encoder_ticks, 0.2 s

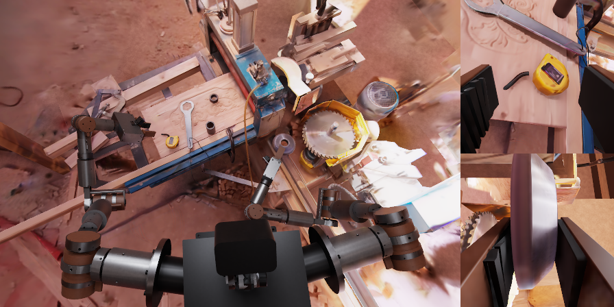R joints -77 96 26 -91 -85 109 -10, 395 -208 131, 85 -52 3, -2 1 100, 23. L joints -114 -73 83 -95 -62 99 31, 543 344 127, 14 -72 -68, -84 -45 31, 51. Camera -2 21 1291, 33 -1 -94, -8 -100 -1
1170,3137,2339,1015,1079,3294,1930,23,750,1220,2992,962,1343,3174,2402,51

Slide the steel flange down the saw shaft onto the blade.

1189,3117,2412,1028,1085,3331,1929,0,750,1233,2982,982,1336,3172,2422,51
